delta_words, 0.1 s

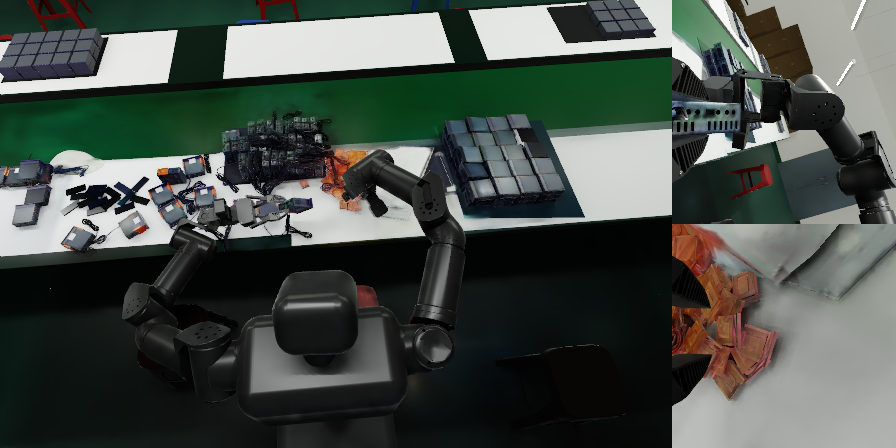R 34 1182 767, -12 91 39, -80 15 -58, 38. L -181 1012 613, 99 -4 16, 16 32 -93, 28. Camera 1232, -2 88 48, 100 2 0

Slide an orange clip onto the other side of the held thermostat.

R down 11 away 4 tipnear 1 tipright 1 open 1 L right 0 tipaway 0 close 28
